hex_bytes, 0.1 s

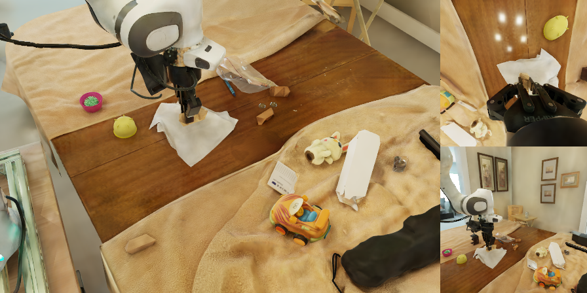R -78 694 772, 0 100 0, -40 0 92, 22. Camera 777, 0 72 69, 100 0 0

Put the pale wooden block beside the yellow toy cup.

86E81680B7FF804826FF1
